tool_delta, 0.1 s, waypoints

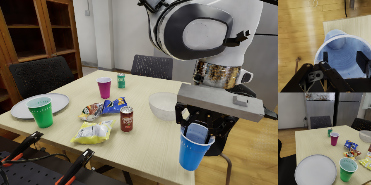R 170 277 295, 0 100 0, -90 0 43, 53. Camera 420, 2 43 90, 100 -4 0

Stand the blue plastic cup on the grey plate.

R499498502500498500499
